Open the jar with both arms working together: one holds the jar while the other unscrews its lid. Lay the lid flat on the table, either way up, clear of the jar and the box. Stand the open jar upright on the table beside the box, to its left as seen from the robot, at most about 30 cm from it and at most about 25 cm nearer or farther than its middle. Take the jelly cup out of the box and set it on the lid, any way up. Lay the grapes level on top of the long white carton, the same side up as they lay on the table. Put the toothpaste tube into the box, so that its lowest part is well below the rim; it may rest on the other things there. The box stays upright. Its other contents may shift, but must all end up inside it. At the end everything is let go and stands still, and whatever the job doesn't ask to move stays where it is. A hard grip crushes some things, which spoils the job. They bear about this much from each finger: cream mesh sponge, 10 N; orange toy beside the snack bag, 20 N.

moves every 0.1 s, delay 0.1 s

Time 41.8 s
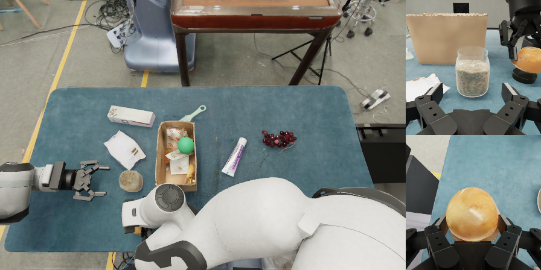C567 R450710254459590487483507598070e548573238 L417706291597526502502499400085e393586242

R499506502500501500490
R499509499
R498508499
R498504500
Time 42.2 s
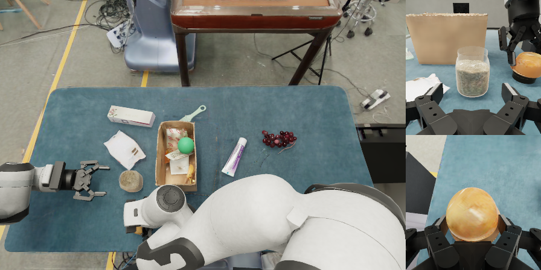C567 R451713254459590487484507598070e546575240 L417706291597526502502499400085e393586242

R498504501
R498505500
R498507500
R498504500
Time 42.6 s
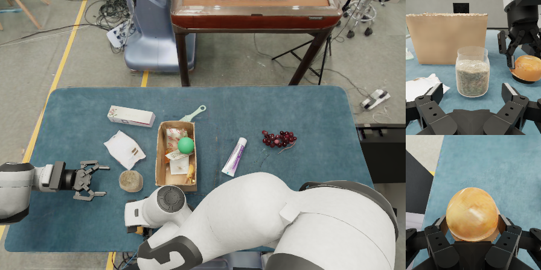C567 R450715255459590487484507599070e545576241 L417706291597526502502499400085e393586242

R500502500
hold
hold
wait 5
R500501499499500500515 L500487500501500502500
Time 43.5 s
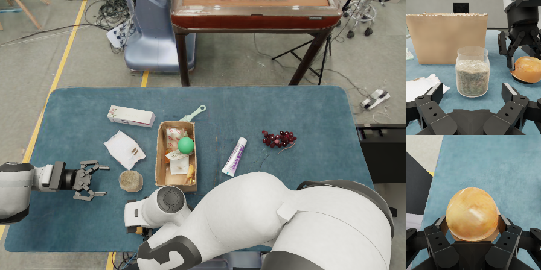C567 R450715255458590488484506599070e544577242 L417706291597526502502499400085e394584241

R500501499499500500515 L500473500501500504500
R501501500499500500515 L500462499500500505493
R500500500500500500509 L501463498499500506493
L501468498499501505500
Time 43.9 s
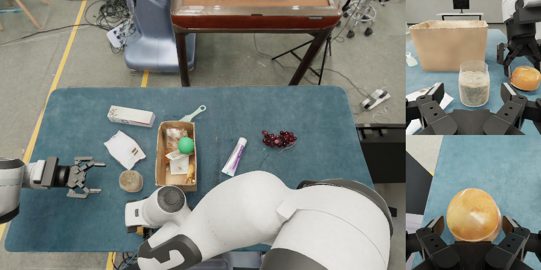C567 R450716255458590487484507599085e544577242 L417693291595532502502501400078e399576236

L500480498500501503500
R504486501 L506471500500501505500
R508474503 L513460501500500508500
R511464502500501499500 L520462503500500510500
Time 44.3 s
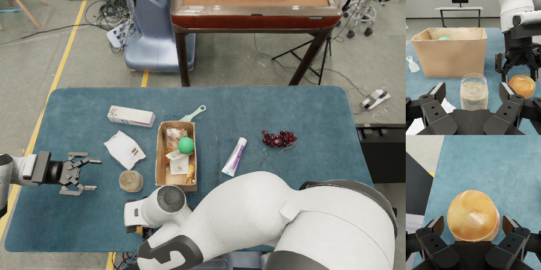C567 R450713255458590487484507599085e546576240 L418683292593537502502501400078e405569229

R509464501499502499500 L521478503500500507500
R507465499498502499500 L519497503499500504500
R506477500 L510500503
R505477500499504498500 L512495504500500503500
